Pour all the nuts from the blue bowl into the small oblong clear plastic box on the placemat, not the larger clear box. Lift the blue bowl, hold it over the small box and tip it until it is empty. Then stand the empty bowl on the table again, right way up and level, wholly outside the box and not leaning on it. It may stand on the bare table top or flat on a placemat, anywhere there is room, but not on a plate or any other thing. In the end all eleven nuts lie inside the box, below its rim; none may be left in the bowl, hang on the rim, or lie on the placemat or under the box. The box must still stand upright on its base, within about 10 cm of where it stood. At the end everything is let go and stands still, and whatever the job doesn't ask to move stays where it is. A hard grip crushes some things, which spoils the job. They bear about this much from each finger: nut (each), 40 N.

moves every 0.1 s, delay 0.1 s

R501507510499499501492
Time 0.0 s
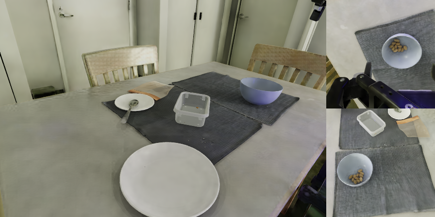C527 R613505403506596528410518459087e644407276

R502514520497499501492
R503523532496498502484
R503528542494497503490
R500529546494496503492
R499531548493496503491
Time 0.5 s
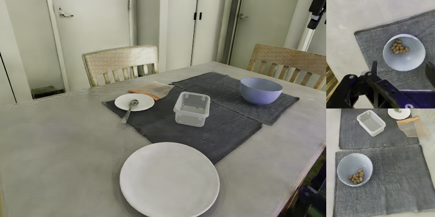C527 R616512409504597524411514457071e641405287

R498532549493496503492
R497530546494497503492
R498531545494496503491
R498532545494496504492
R499531543494496504492
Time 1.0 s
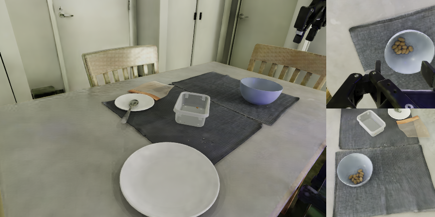C527 R616523421499599516412507452059e634403308

R499534542494496503491
R499537541493496503492
R498537538493495503492
R497540534492495504494
R498539529491495504495
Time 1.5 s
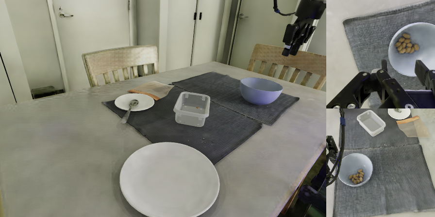C527 R616538433494600506415498447047e624408329

R498536525491495504495
R498528521493496504500
R495523516494497504500
R494518512495497504500
R493514508495497504500
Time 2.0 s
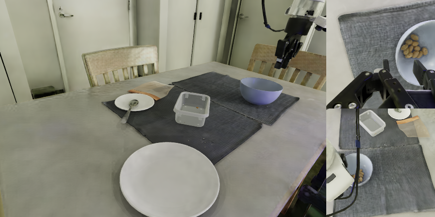C527 R616550438492600497418491444041e618415343

R494511507496498504500
R494509507497498504500
R495508507497499504500
R495508506497499504500
R495508506497499504500
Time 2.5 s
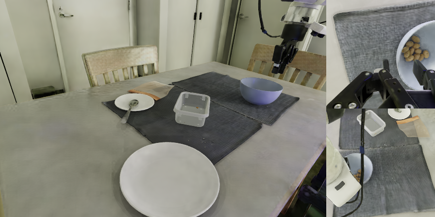C527 R616554439490599493419488443041e617418347

R495507506498498504500
R495505506498499504500
R495502506499499504500
R495499505499500503500
R495498505499500503500
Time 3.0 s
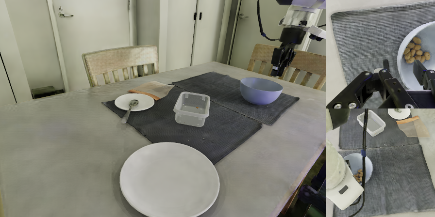C527 R616556439489599491420486442041e617420350

R495498505499500503500
R495498505
R496499504
R498500503
hold
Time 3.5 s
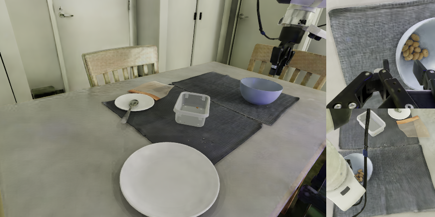C527 R614556440487599490420484442041e617420350

hold
hold
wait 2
R498509499
R496517498
R496519498
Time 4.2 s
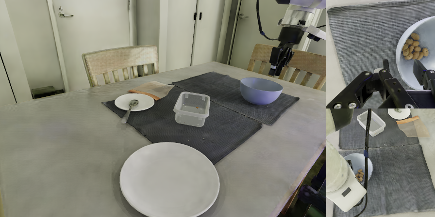C527 R614557440486598489420482442041e616422352

R497522499
R499520501
R500517502
R500514503
R500512503
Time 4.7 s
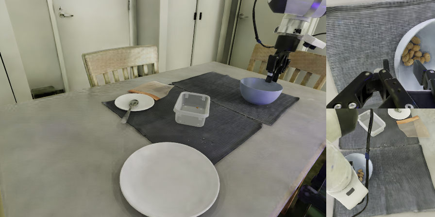C527 R612564438486598488420481442041e615424354

R501509504503500499500
R501509504503500499500
R501510503
R501509503
R501507503502500499460
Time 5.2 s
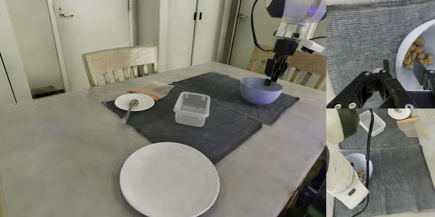C527 R612567438486598488421482442041e615425355

R502504503502500499460
R502502504503500499460
R502501504503500499474
R502501504503500499490
R501501502502500499494
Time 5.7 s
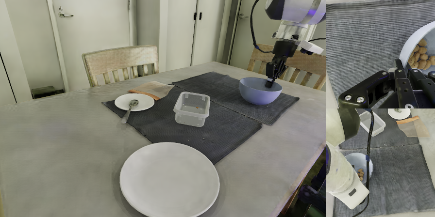C527 R612568439486598489421482442005e615426356

R501501501501501500494
R501502499501501500494
R501502498
R501502498
R501501497
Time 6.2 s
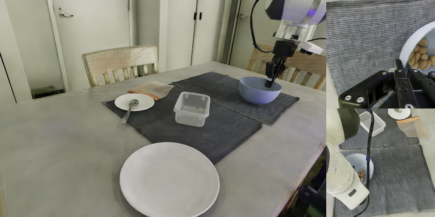C527 R612568440486599490420483442005e615426356

R501501497
R501501497
R500501497
R500500497
R500500497
R500500497
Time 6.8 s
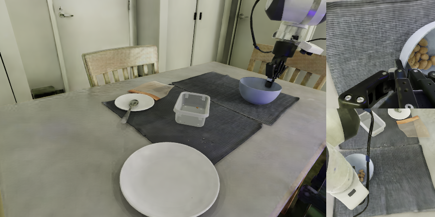C527 R612568440486599491420484442005e615426356

R500500497
R500500497
R500500497
R500500497
R500500497
R500500498
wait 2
R497492498
R495484497
R482473493
R469463490
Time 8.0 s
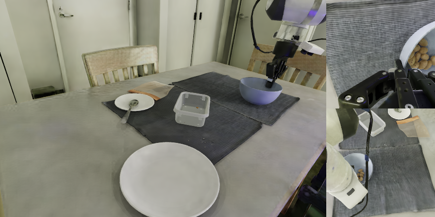C527 R611568438486599491420483442005e614424354

R459459487
R454458485
R464464487
R468470488
R473474490
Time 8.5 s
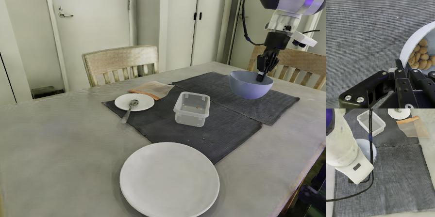C527 R596559433485598491421482441005e612420348

R475477491499501498494
R480479494499501497494
R483480496499501497494
R485481498499502498494
R487481498
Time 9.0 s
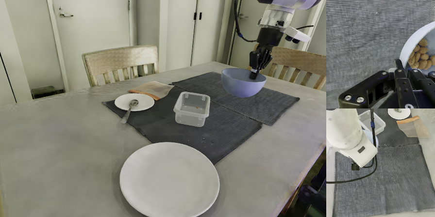C527 R588557429485598490422482440005e611417344

R489482499
R490482499
R490482500
R490482500
R490482500
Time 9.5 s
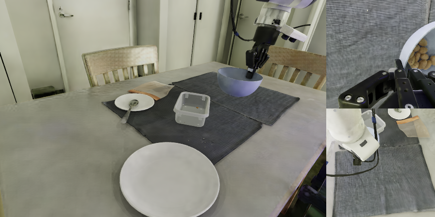C527 R584556427485598490421482441005e611417343

R493482501
R496483502
R499484503500502497494
R500484503500502497494
R499484503
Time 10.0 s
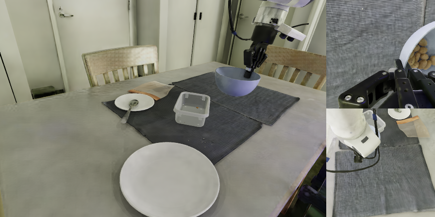C527 R583555427485598490421482441005e610416342

R498486503
R499489503
R501495503
R502500503
R501503503
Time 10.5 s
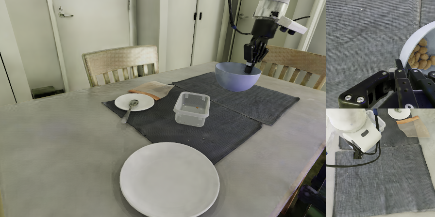C527 R582551427487599490420484442005e611415340

R500504503
R499504503
R499504503
R500504503
R500503503
R500503503
R500502502
hold
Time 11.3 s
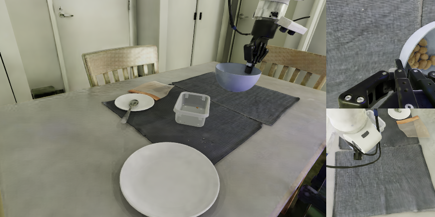C527 R582551427487599490420484442005e611415340

hold
hold
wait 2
R495495498503500497494
R491491497506500493494
R482484494511500487494
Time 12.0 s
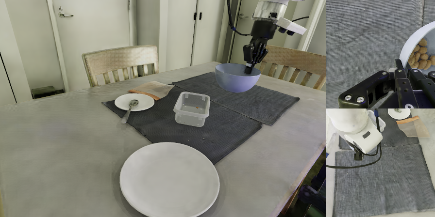C527 R582552428489599491420486442005e610415340

R475478491515500483494
R470474485517499482494
R470474480517499482494
R472475478517499483494
R475477478517499483494
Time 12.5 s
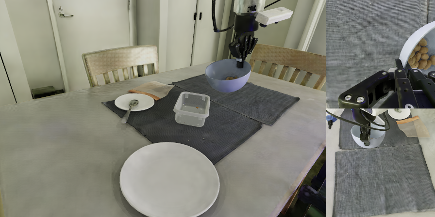C527 R573545427516598509421518442005e605414333

R477479477515500482494
R477480477515500481494
R476480478515500481494
R474480481515499480494
R473482483515499480494
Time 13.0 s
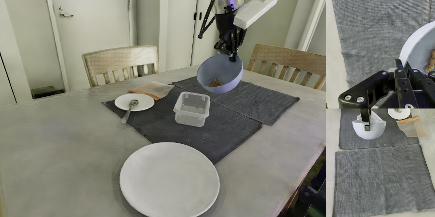C527 R563538420541586529430551450005e599413326

R472486484515499479494
R470492485515499479494
R469496485515500478494
R469500485515500477494
R469502486515499477494
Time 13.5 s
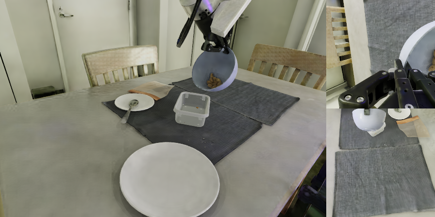C527 R554530412562564545447577463005e589417321

R470504486514499477494
R471505486514499477494
R473505486513500478494
R474505486512500479494
R476505487511500481494
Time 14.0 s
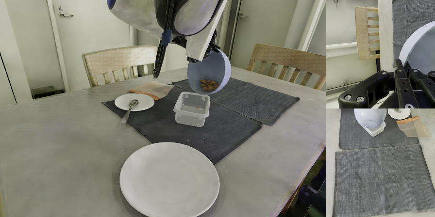C527 R544528406576534556471594481005e571430316

R478505488510500482494
R480505489509500484494
R482505489508500484495
R483506489508501485495
R483507489507501485494
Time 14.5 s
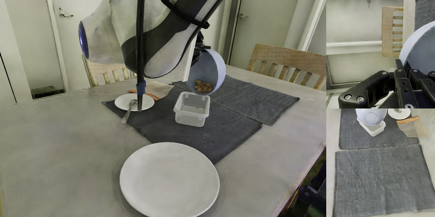C527 R536527401580509559491600497005e560445312

R488508492504501488495
R489509494503501489495
R491508495502501489494
R492506496502501489494
R494506497500501490495
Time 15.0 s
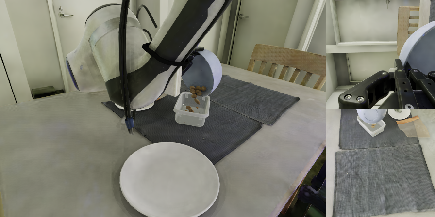C527 R531527397580493559503600508005e554457310

R494507497499501490495
R494507497499501490495
R494507496499502490494
R495508497499502490494
R497508498498502492494
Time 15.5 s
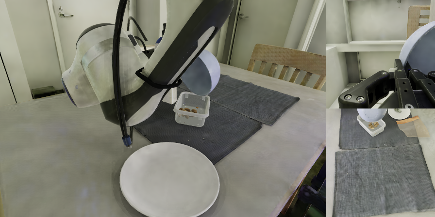C527 R528527395580483558511598514005e552465309

R499508501497501494495
R501507502496501495494
R502505502495502495495
R503505502495502496495
R503505502495502496494
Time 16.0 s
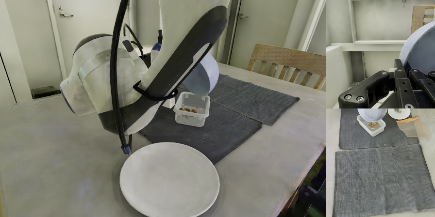C527 R527528395579480558513598516005e551468308

R503506501495502497495
R503505501497501498494
R502504501
R502503501
R501502501
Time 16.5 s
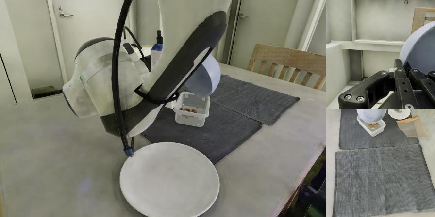C527 R527529395579479558517598513005e551469308

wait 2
R507500504496500505495
R514499508492500510495
R526497513488501516495
R538493515484501521495
R549491515482502525495
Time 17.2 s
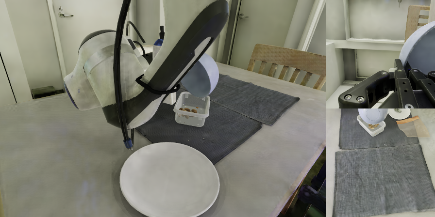C527 R528530399579487559511599507005e553464310

R556492513482501527495
R560496509482501527495
R560502505482501527495
R548505496487501521495
R546508495487501520495
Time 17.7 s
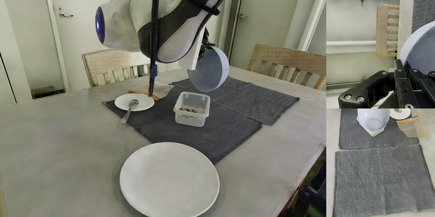C527 R543527411579520558485598486005e565439317

R545511496488501520495
R538512496489500518494
R541510499489501519495
R543508501488501520495
R538506499489500518495
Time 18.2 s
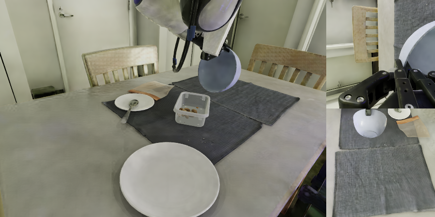C527 R558530417573545552464589473005e580423321

R540506500487500519495
R541507501486499520495
R535507498488499518495
R537508498487500519495
R537509498486500519494
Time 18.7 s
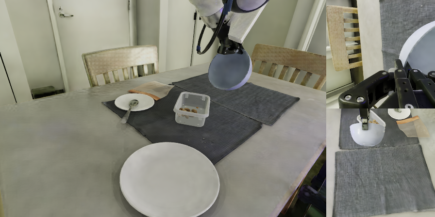C527 R573532424562564545448577462005e594415325

R531508495487500518495
R532509497487500519495
R533511498487500520495
R526510495489500518495
R528511497488500519495
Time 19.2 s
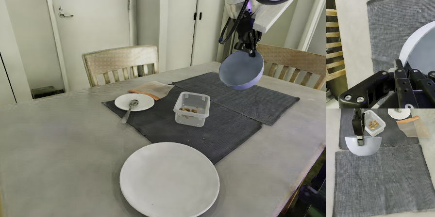C527 R585536430550580535436561453005e604412327

R527513498487500521495
R520511496489500518495
R523512499489500519494
R523516500488500520495
R515513497491500517495
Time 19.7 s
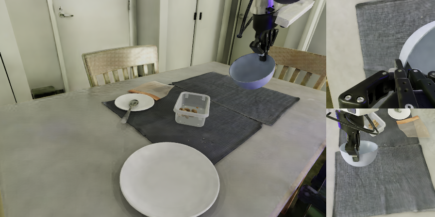C527 R598541434530594519425535444005e611411332

R517518501490500517495
R516524502489500519495
R516532505486500522495
R520536511486500522495
R516540511487501519495
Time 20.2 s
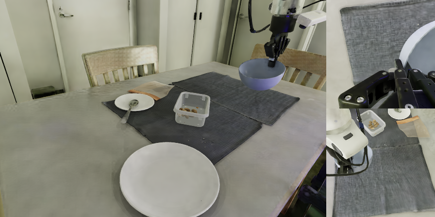C527 R609548436506600504420507441005e615414339

R508540509488501517494
R499536506489501514495
R492528503491501511495
R488522501494501508495
R486516499496501506495
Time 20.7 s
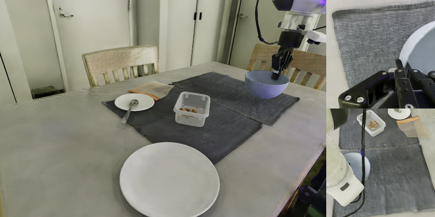C527 R616560439492599493420489441005e617421351

R485513497497501505495
R486510496498501504495
R488509496498501504495
R489507497498501504495
R489508497499501504495
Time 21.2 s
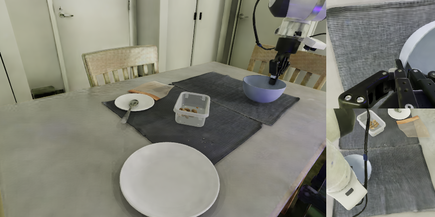C527 R615565439490599491420487441005e617424355

R490509497499501504495
R489508497499501503495
R490506498500502503495
R489504499500502503495
R489504498500502503495
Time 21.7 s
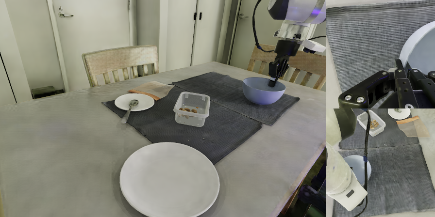C527 R615567439489599490421485441005e617425356

R490504498500502503495
R490504498500502503495
R490504498500501503495
R492503499
R495502499
R497501499
hold
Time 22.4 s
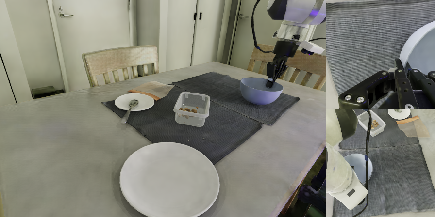C527 R612568439486599490421483442005e617425356

hold
hold
R500501499500500499521
R500501499500500499521
R500501499500500499521
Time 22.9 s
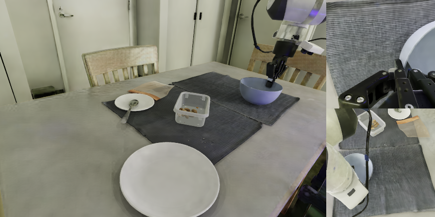C527 R612568439486599490421483442010e617425356

R501500499500500500511
hold
R501497500
R501497500
R501497500
R501497500
R501497500
R501497500
R502485500500501500506
R502474501500500500506
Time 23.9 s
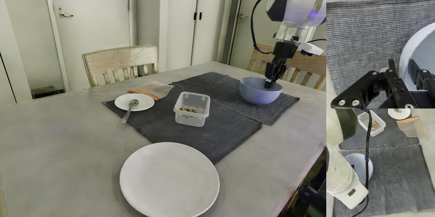C527 R612569439487599491420484442026e617425355

R501456500500500500522
R499442497499500500517
R496433492498500499538
R494430488497500498526
R489431484497500497539
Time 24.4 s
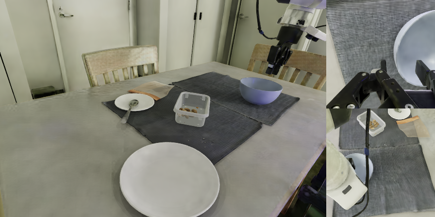C527 R612553442484598493421483441055e619419349

R486435481497500496526
R484442478497500496517
R484448477497501496508
R491466480498501496500
R499482484498501496500
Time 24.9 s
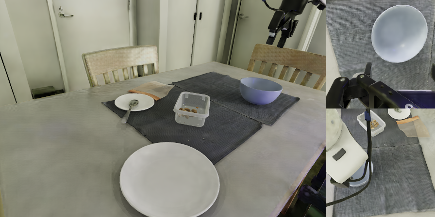C527 R603528438483598492421481441087e622411337

R505496487498501495500
R508502488497501495500
R507503490497501495500
R507502492497500495500
R504500494498500496500
